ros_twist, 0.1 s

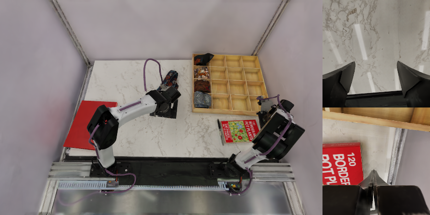R 231 -520 26, 36 -14 -92, 5 -98 17, 0. L 273 28 99, 41 -5 -91, -13 -99 0, 84. Camera -165 13 955, 49 3 -87, 1 -100 -3

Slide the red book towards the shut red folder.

right_twist: {linear: {x: -0.009, y: 0.024, z: -0.021}, angular: {x: 0.11, y: 0.08, z: 0.15}}
right_gripper: {position: 0.000}
left_twist: {linear: {x: 0.000, y: -0.003, z: -0.004}, angular: {x: 0.00, y: 0.00, z: 0.00}}
left_gripper: {position: 0.084}
